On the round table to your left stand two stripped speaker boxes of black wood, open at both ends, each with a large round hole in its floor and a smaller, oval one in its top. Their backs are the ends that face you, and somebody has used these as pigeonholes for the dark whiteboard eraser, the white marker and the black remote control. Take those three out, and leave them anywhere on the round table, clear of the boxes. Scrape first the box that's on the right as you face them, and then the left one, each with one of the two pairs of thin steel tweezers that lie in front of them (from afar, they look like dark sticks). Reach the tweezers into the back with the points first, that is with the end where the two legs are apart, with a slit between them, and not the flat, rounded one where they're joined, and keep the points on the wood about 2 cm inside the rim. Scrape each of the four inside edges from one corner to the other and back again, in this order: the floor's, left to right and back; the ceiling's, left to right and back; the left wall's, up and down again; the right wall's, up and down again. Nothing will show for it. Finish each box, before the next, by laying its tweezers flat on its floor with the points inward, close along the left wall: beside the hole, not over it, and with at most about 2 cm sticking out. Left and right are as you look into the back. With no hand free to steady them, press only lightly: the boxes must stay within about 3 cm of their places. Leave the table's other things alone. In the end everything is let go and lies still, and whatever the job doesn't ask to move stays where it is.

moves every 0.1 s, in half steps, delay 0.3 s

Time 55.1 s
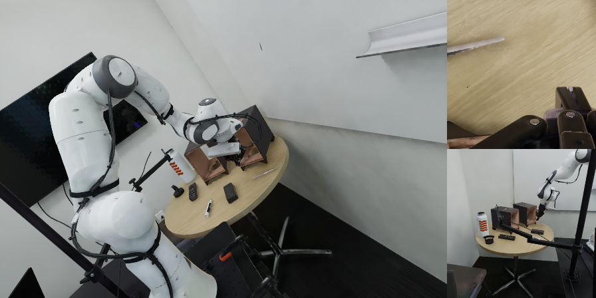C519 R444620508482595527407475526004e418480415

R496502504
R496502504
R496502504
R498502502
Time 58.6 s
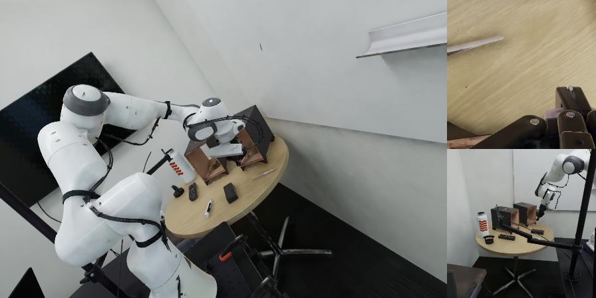C519 R444620508479593530408471526003e383490430

Re426570521
Re428576519
Re432580517
Re436584515
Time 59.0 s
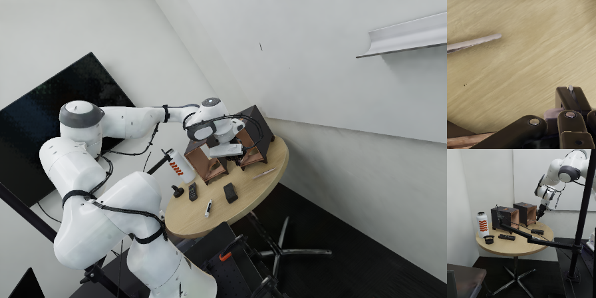C519 R444620509479593531408471526003e372498433

Re440588513
Re444590511
Re454582509
R500500496
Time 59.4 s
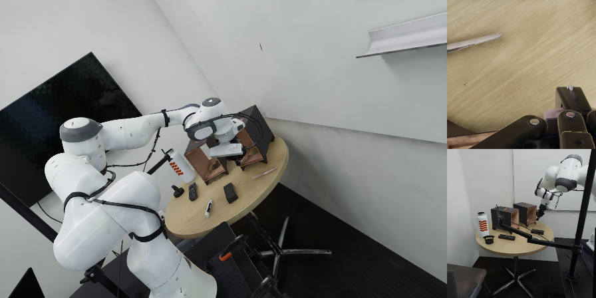C519 R444620509479593531408471526003e363509436

R500498496
R496496498
R494492500
R492490500
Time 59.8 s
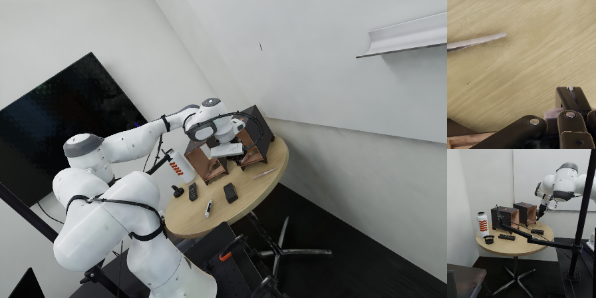C519 R445621508481593530407473525003e356520438

R494492500
R494496498
R494498498
R494498498
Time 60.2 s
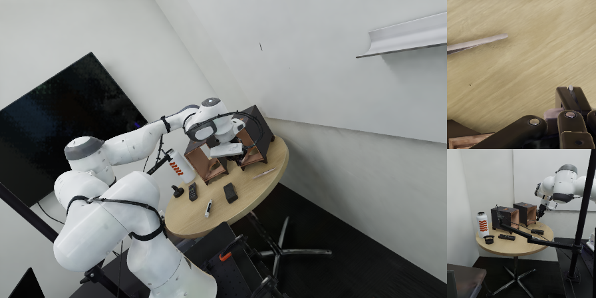C519 R445621508480593530407472526003e356523438

R494498500
R494498502
R494498502
R496500502
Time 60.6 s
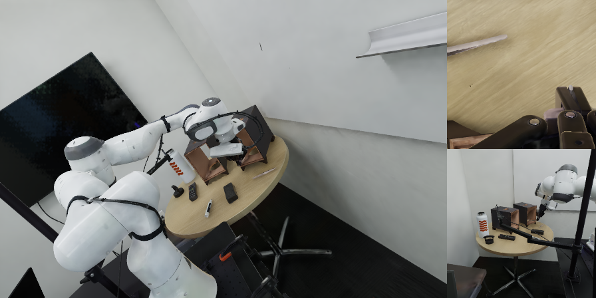C519 R445620508480593530408472526003e356522438

hold
hold
R500504498
R502504498
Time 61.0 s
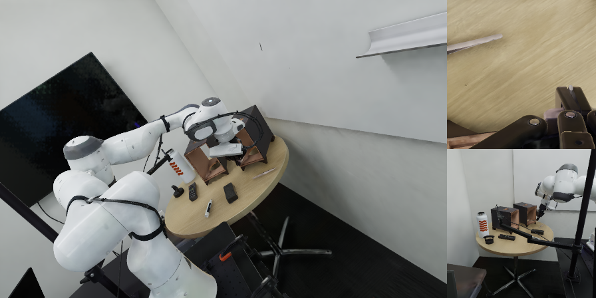C519 R444620508479593531408471526003e355522437

R502504500
hold
R504502500
R504500500
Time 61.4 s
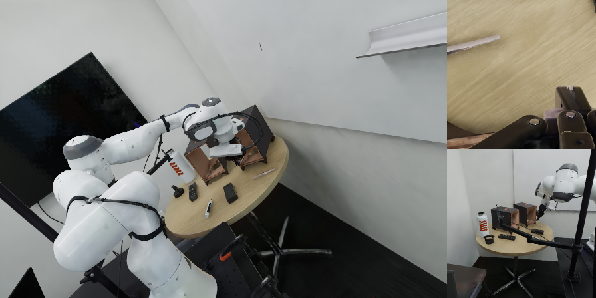C519 R444620508479593531408470527003e356521437

R504500500
R504500500
hold
hold
hold
